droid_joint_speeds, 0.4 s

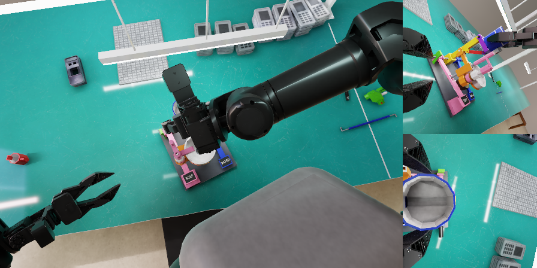R joints -105 -21 112 -121 -148 -5 -70, 411 49 227, 48 10 -87, 25 -97 2, 86. L joints -10 83 -66 -75 15 -73 -6, 275 301 151, 37 -89 -28, -85 -20 -48, 36. Camera 168 51 861, 27 -6 -96, -21 -98 0

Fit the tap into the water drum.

[-0.02, -0.01, -0.02, -0.03, -0.02, 0.00, -0.02, 0.05, 0.00, 0.00, 0.00, 0.00, 0.00, 0.00, 0.00, 0.60]
